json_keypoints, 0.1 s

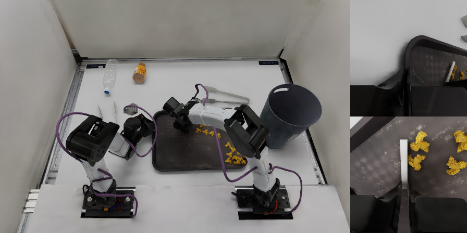R 315 9 21, 44 -6 -89, -48 -86 -18, 8. L 344 143 21, 86 -30 -41, 2 -79 62, 7. Camera -179 21 945, 52 2 -86, 0 -100 -2
{"right": {"points": [261.8, 15.4, 128.4, 321.6, 20.4, 23.5, 308.4, -3.4, 18.5]}, "left": {"points": [240.9, 178.2, 70.7, 344.5, 131.8, 29.6, 343.9, 153.3, 12.7]}}

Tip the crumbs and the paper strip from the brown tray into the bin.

{"right": {"points": [240.4, -17.3, 129.4, 291.6, -21.7, 20.5, 281.8, -39.1, 18.4]}, "left": {"points": [240.4, 178.2, 67.8, 343.2, 134.2, 23.1, 342.7, 150.0, 10.9]}}
